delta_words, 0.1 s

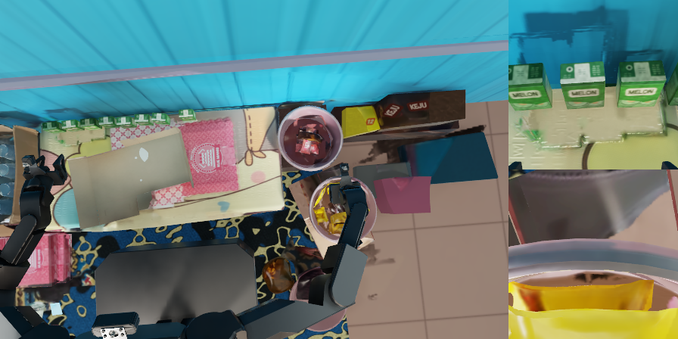R 311 1348 46, -2 98 20, 99 0 11, 60. L -666 1176 141, -6 57 82, 100 1 7, 59. Camera 1377, -1 100 9, 100 1 0

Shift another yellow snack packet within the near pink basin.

R left 1 away 2 tipaway 0 close 2 L right 0 open 1
